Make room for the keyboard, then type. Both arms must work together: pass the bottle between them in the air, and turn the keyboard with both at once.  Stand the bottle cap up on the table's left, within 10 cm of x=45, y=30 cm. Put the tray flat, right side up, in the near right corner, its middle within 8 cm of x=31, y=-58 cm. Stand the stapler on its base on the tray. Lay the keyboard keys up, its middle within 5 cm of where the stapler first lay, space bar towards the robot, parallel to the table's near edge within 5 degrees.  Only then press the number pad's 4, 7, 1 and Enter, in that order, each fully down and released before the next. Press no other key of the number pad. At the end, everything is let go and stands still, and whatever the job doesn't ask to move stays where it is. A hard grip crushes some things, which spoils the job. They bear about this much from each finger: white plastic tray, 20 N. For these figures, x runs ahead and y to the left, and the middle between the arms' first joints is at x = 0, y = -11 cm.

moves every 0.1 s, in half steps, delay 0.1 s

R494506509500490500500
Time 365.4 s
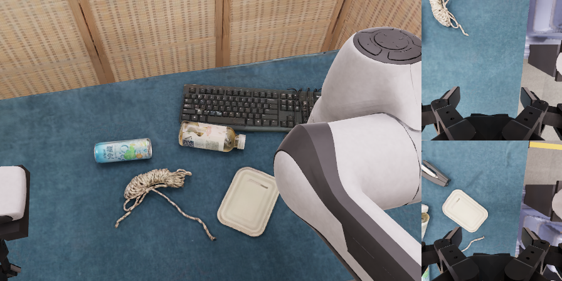C558 R540646319499600498522498402085e566559206 L418643294499600502522502403085e443560177

R489512516500480500500
R477528536500464500500
R472536552500448500500
R461548566502434500500
R458552573502426500500
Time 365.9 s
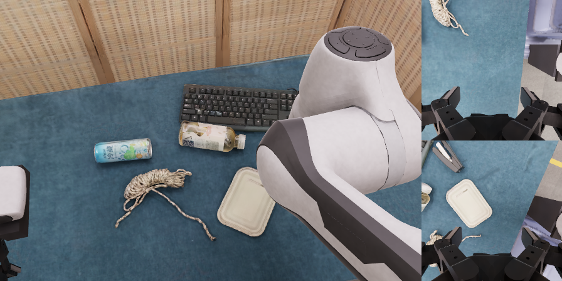C558 R534652327500600499554499416085e565555217 L418643294499600502522502403085e443560177

R453554575502422500500
R457552577500422500500
R457550577500422502500
R455552575500422502500
R453554575500424502500
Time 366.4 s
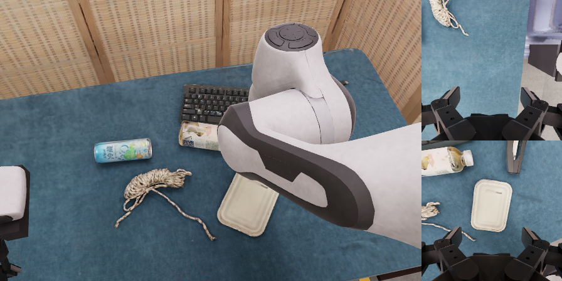C558 R521667348500600500598500483085e557552247 L418643294499600502522502403085e443560177

R453554575502422500500
R453552577500422500500
R453554575500422502500
R451554576498422502500
R453554577500422502500
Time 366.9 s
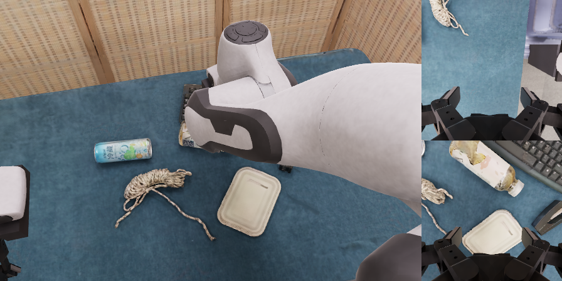C558 R509682367500600500583500555085e544559270 L418643294499600502522502403085e443560177

R453552575498422500500
R453552575500424502500
R459546566498432500500
R467542559500442500500
R478526541500460500500
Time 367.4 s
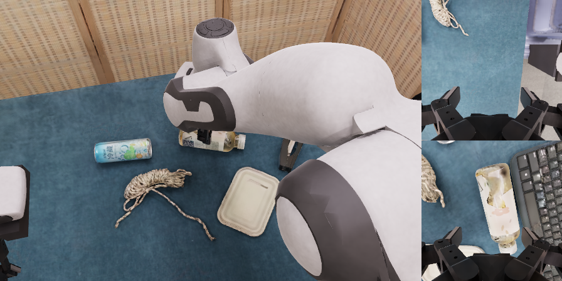C558 R498695384500600500530500595085e537571288 L418643294499600502522502403085e443560177

R485518528500476502500
R496506511498488500500
R499502504
hold
hold
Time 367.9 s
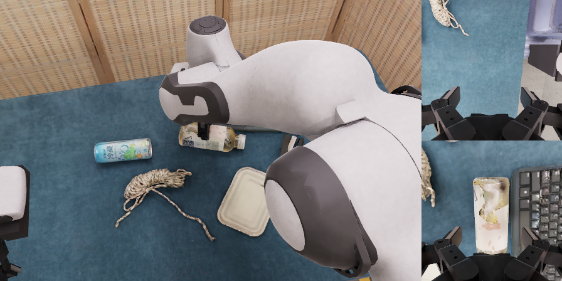C558 R496697387499600499520501598085e536575293 L418643294499600502522502403085e443560177

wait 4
R496512499
R492524500
R489546502502498500500
R491558502
R496558501
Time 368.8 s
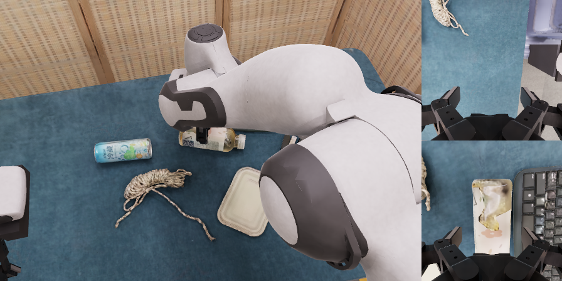C558 R495705387499600499519501598085e535579296 L418643294499600502522502403085e443560177

R498548502
R497526504500500500465
R499514504500500500465
R500504502500500500468
R500502500500500500476
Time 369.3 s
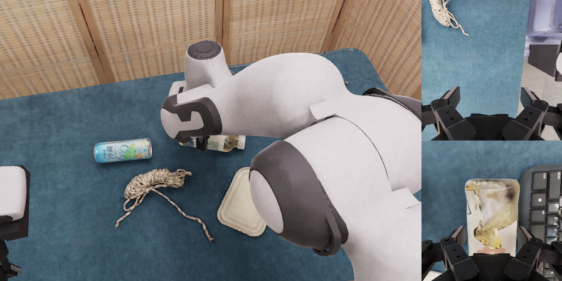C558 R494713387499600499519501598065e533583299 L418643294499600502522502403085e443560177

R500500500500498500485
R500500500500500500490
R500500500500500500490
R500500500500500500490
hold
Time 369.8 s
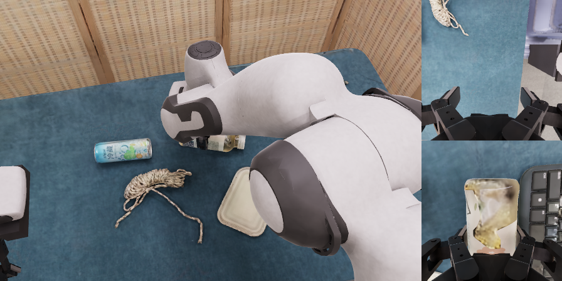C558 R494713387499600499519501598060e533583299 L418643294499600502522502403085e443560177

hold
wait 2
R500490500
R500482500
R498460498500502498490
R496440497498506498490 L502500502500496500500
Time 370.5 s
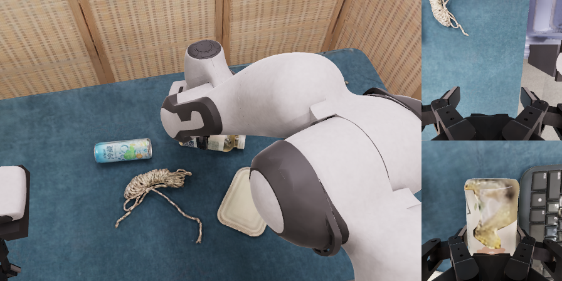C558 R494711387499600499518501598060e533582298 L418643294499600502522502403085e443560177

R492430486495518493490 L505498507499488496500
R486434479492528490490 L510496514498480491500
R477446471488540486490 L514496523494468489500
R474452467485550483490 L517494530492460486500
R471456462481556482490 L522494533493456484500
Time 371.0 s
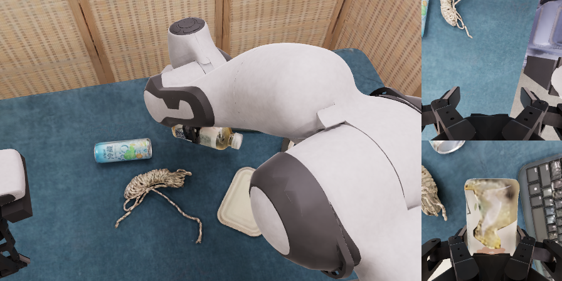C558 R490696380508599489548506587060e531578293 L421643298506600500544497410085e443558183

R469458462481558482490 L520492532493454482500
R469460462481558480490 L521492530493454482500
R469460462481558480490 L522492533491454482500
R467458461481558482490 L522492533491454484500
R467458461481558482490 L522492533493454484500
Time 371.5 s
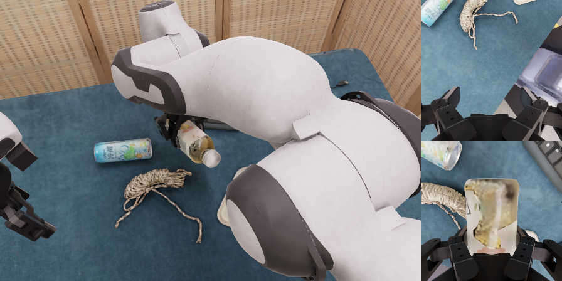C558 R483688370513594468585506552060e526581293 L426641306521598500574484435085e442554192

R467460459478558488490 L522492533493452484500
R465464459477558492490 L522494533493452482500
R467468461476558499490 L520496536493454482500
R467472459477558506490 L520494536495452483500
R465474457476558510490 L520492534495452485500
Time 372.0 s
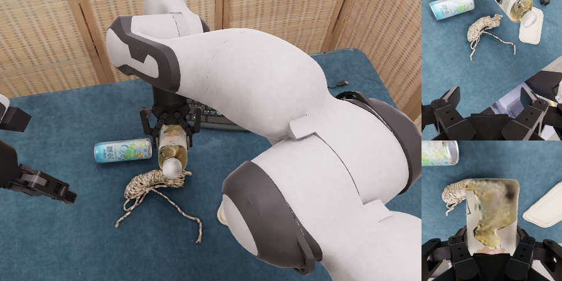C558 R473680359492583444600505493060e527582295 L432639315536593507592466479085e442553198

R464472453475558512490 L524492533493454484500
R462472454475558512490 L522496533493454482500
R463476456477560512490 L520496536493454482500
R465476457477560512490 L520496534493452484500
R464474455477560512490 L522494533493452484500
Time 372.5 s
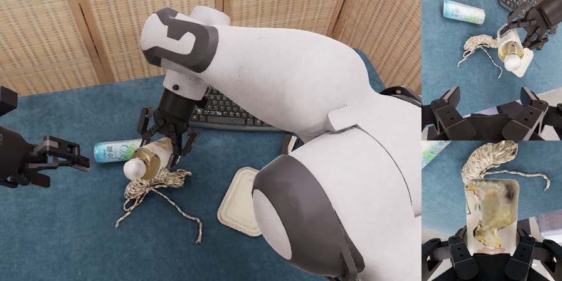C558 R465675349457569441584506446060e533574291 L436637323544588518587453517085e443553200

R469476462480552510490 L519496528494460487500
R471478468484544509490 L514496523496466487500
R479482480488532508490 L511496518498474491500
R486484485493522507490 L508498512499484496500
R493488495495510503490 L504500503498492498500
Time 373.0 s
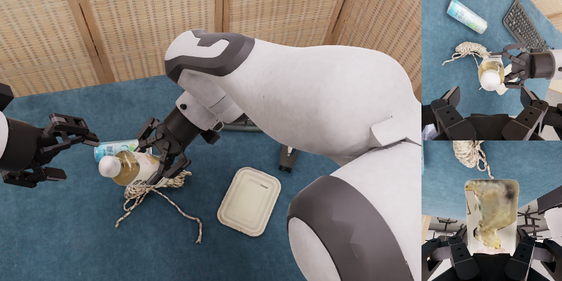C558 R458672341431556454555500416060e538566281 L441636330546584529571446545085e444553200

R496490499
R496490501
R498492502
R498492502
R498494502
R500496500
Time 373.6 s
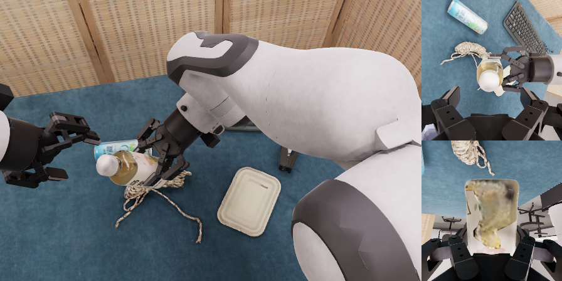C558 R458671341430555455554499416060e539565280 L441636330546584529570445546085e444553200

hold
hold
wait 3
L506510503500500500473
L511522506500500500473
L522544514500500500477
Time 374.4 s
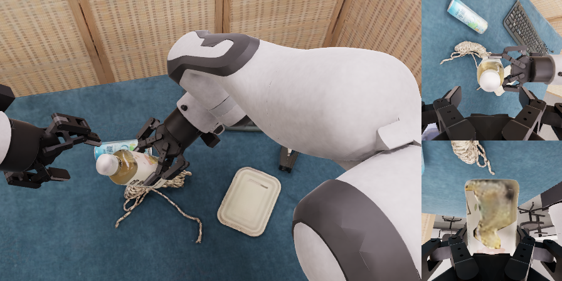C558 R458670341430555455554499416060e539565280 L442638330546584529570446547072e444553201

L529558520502500500486
L531556520502500500495
L525544517
L514524513500502500469
L506514509500500500469
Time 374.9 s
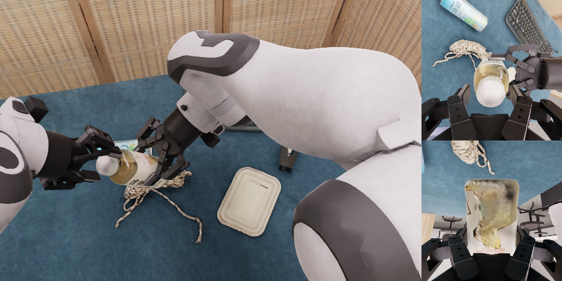C558 R458670341430555455554499416060e539565280 L448649333546584529570446547056e443552207

L501504506500500500473
L501502504502500500482
L502502502500500500490
L502502502500500500490
R500498500500500500525 L502502502500500500490
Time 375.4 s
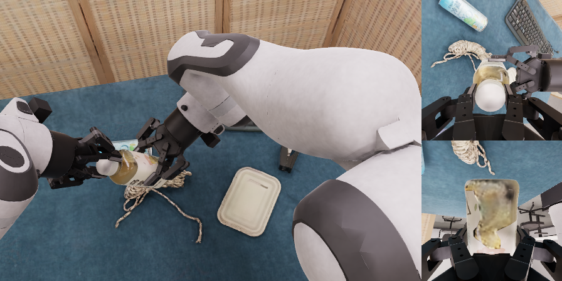C558 R458671341430555455554499416060e539565280 L448650334546584529570445547037e442552208

R500498500500500500525
R502498502500500500524
R507506503500500498516 L499496504
R519500510500500498508 L498492502
R528490515 L494496499500500502490
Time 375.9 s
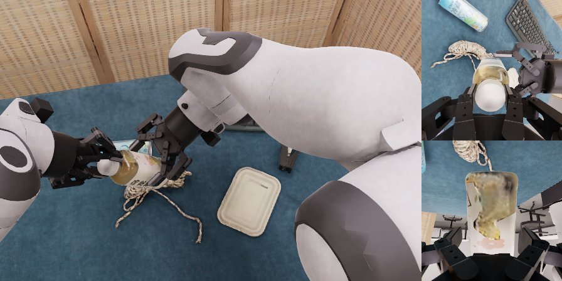C558 R458669341429555455553500415085e540564280 L449651334546584529570446547037e442552209

R545488523501506492500 L476504496497502506490
R554498526501512484500 L458508494494500511490
R557524519501522472500 L432512491489500516490
R559546513503530462500 L418516491486500520490
R558568507505538454500 L406518490483500523490
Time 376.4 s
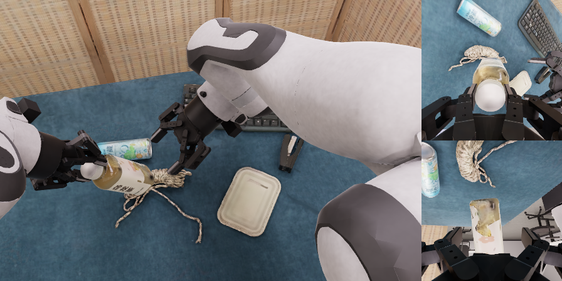C558 R472671348434567467538492408085e543561275 L436653332536590523575457550037e441552211

R557574503505544450500 L400520489483500525490
R558578505504544448500 L400520489481500525490
R560578505504542448500 L400520489481500525490
R559576509503542450500 L402520490483500525490
R561576510506544448500 L404520490483500525490
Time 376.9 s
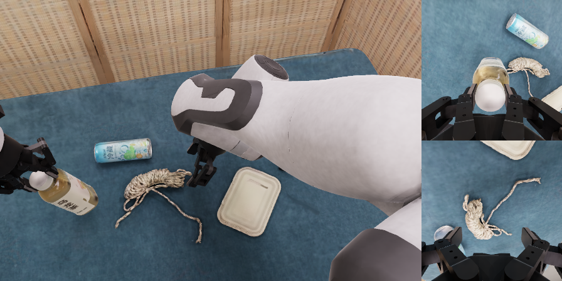C558 R486688350459590489496486401085e542559270 L412658329517598510582480554037e438551218

R558578507503540450500 L412524490486500522490
R555574508503538452500 L416528490488500518490
R551570512503530462500 L430536491494500511490
R545566510504522470500 L440542493497500507490
R529556508503512484500 L456544496
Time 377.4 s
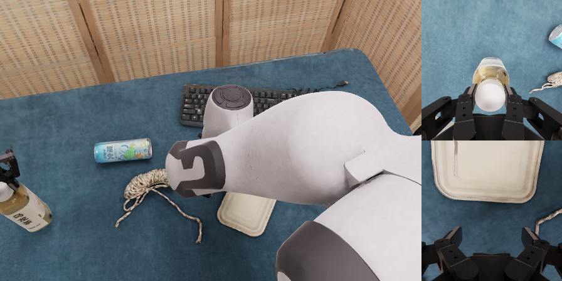C558 R500706351495600499459497409085e534563274 L391666326502600500583499556037e432552225

R519546508502504490500 L468544496
R509528506 L482536497
R505518505 L488532498
R501508504 L496524501
R502506502 L498520502
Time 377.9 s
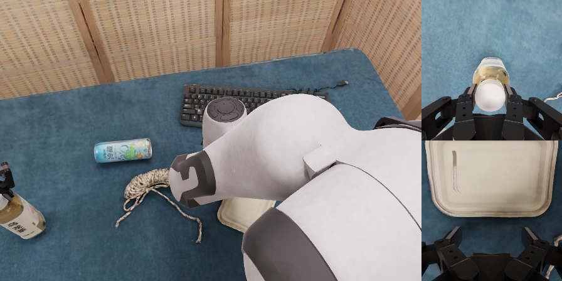C558 R504714352501600500455500411085e529567278 L385675325501600500583499556037e428554231

R500506502 L498514502
R500504502 L498512500
L498512500
L498514500
L498514500
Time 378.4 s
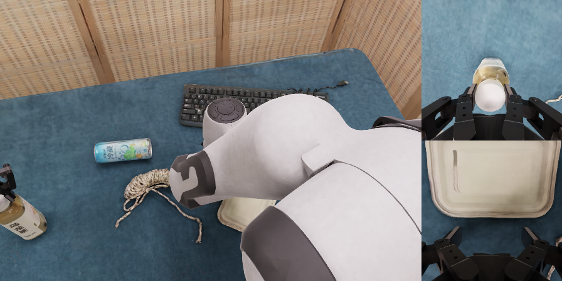C558 R504715352501600500455501410085e528568279 L384677325501600500583499556037e427554232

L498514498
L498514498
L498514498
L498514498
L498514498
L498514498
L498514498
R500506500 L500510500498502500540
R498510500 L500506500498502500540
R498516500 L500502500498502500540
R498518502 L500498500500500502537
R500514502 L500494498500500502529
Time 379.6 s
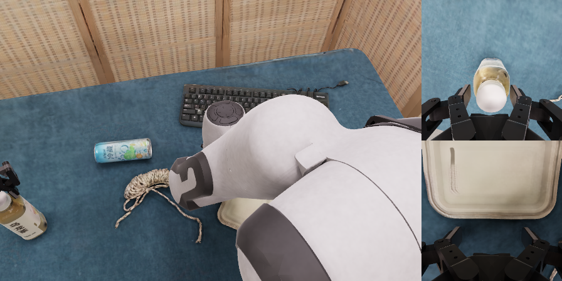C558 R504717352501600500456501410085e528569280 L384677326501600500583499555061e427554232

R502510500 L501490496498502500520
R507502497 L505472495498502500511
R513500494 L507454497
R525500488 L524456501
R530496483502496502500 L540470505
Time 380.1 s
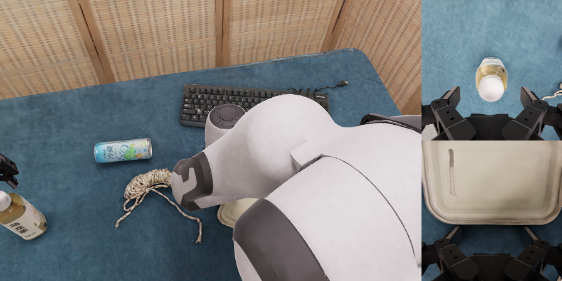C558 R507720351502600500455501410085e528569281 L386667326500600500583500555085e430553228

R532496480 L557496511
R533496478500496500500 L564506514
R532498480500494500500 L569510513
R534496482500494500500 L569508513
R538496483500494500500 L567506513
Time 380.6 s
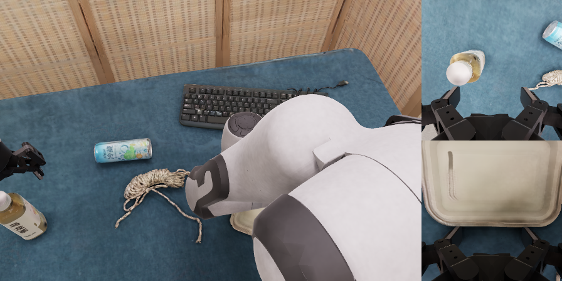C558 R514720347501600500459501409085e532567280 L400666329500600500584500555085e433552226

R536498480 L567506513
R532498482500496500500 L568508515
R534498482500494500500 L566508515
R536496484500494500500 L566510515
R536496482500494500500 L566512515502502500500
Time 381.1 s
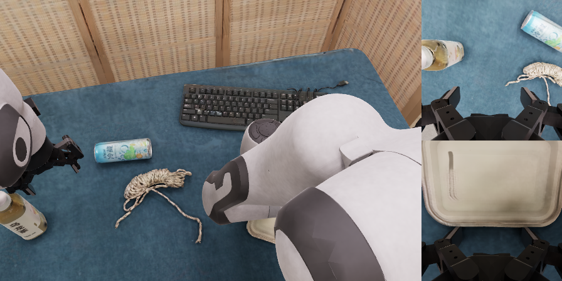C558 R525720343501600500464501407085e536565279 L420666333500600500584500555085e436552226

R534498482500494500500 L566514515504510499500
R534498484502494500500 L567516513506514499500
R536498484 L567520513508516500500
R536496482500496500500 L567522513510518500500
R534496484500494502500 L567522511510518500500
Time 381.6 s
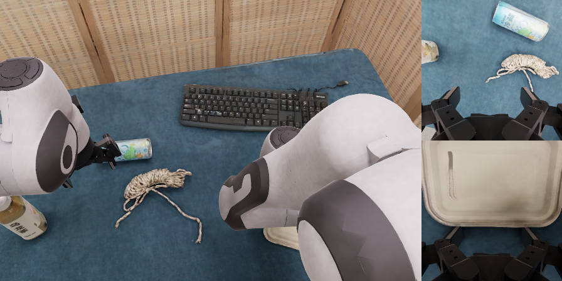C558 R534720338501600501469501405085e541563278 L438669337500600507590497544085e438553227

R533496486500494502500 L565520510508518500500
R537498485500494500500 L565518512508518501500
R536498484 L567520513510518502500
R533498486500496500500 L565520512510518500500
R537498487500494500500 L565522510510518500500
